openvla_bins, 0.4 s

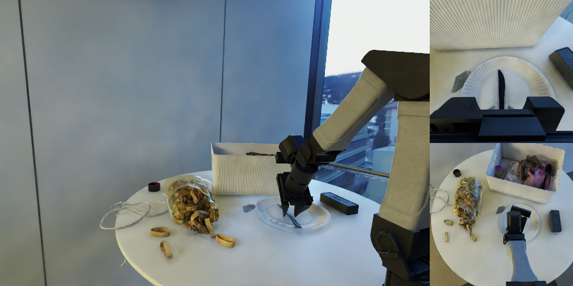R 228 214 712, -2 66 75, 100 3 1, 32. Camera 336, 3 -99 -16

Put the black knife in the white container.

128 127 128 128 128 128 0
